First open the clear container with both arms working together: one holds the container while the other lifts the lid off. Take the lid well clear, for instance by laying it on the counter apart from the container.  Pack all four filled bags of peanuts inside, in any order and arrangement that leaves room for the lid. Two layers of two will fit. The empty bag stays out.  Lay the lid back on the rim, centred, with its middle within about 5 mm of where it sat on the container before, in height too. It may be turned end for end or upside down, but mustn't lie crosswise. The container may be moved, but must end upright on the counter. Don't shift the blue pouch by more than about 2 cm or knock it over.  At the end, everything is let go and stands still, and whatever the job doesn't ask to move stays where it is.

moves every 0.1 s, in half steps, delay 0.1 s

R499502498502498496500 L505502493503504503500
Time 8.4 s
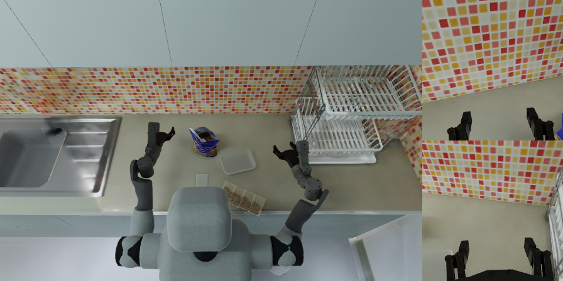C557 R577744402478527594597500523072e561772281 L441745428518525595598499482073e423772299

R496506498505494493500 L508506488506506508500
R491516495510488487500 L520516474511512517500
R491522492512482480500 L529522463515518521500
R488532489515478474492e528492459 L537530451520524528500
R488534489519476469492 L542534444523528531500
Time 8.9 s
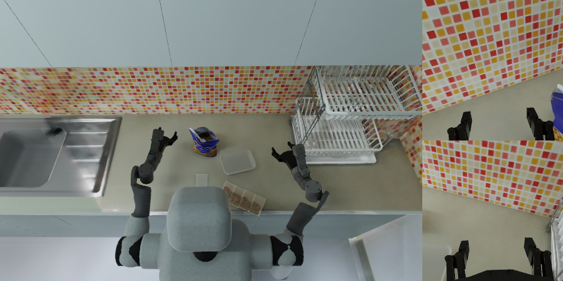C557 R575746401471521593593485533071e563772277 L446746423525516595595514472073e416772291

R485542489517474468490 L547540441522530533500
R483540488517472468494 L544538440522530533500
R484538487519472469493 L544540440522530533500
R484538487519472469495 L544538440522528533500
R484538490519474469492 L545540442522528533500
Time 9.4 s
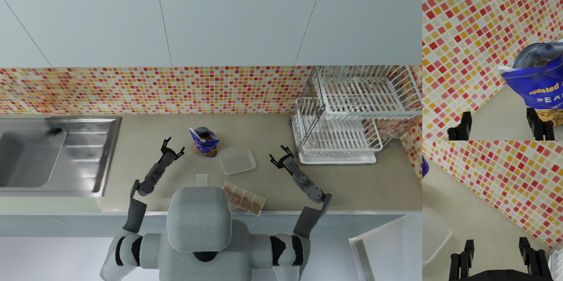C557 R571754398453514587573451547058e570769271 L457753409547504588576549457073e401766275

R484536490520474468494 L545538442524530532500
R483536488520472468492e547482500 L545538448524530532500
R484534490520472468495e549480503 L547538453522528533500
R484536487519472466493 L555534463524528532500
R484534490517472468495 L562530472523528531500
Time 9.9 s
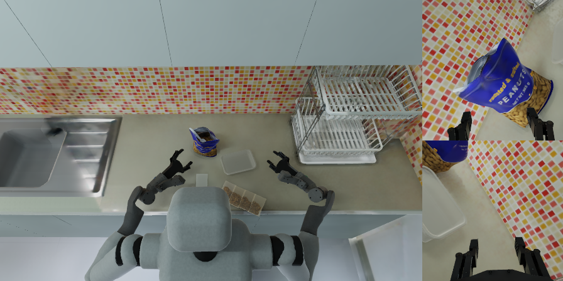C557 R566762395437515576541423549048e579766272 L470761396567503574545578456073e393759272

R484532490520472468492 L568526483524528532500
R484532490520474468494 L572524487525530531500
R484530493521474469492 L572524490525530531500
R484528493521472469495e523488525 L572524493525528531500
R484528493521472469493e522488526 L573522492525528531500
